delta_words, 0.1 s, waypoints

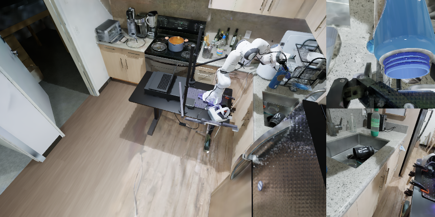R 1324 1059 1433, 70 71 -10, 15 -1 99, 88. Camera 1326, 0 77 64, 100 0 0

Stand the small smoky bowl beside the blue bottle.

R left 17 up 17 away 1 tipnear 1 open 1
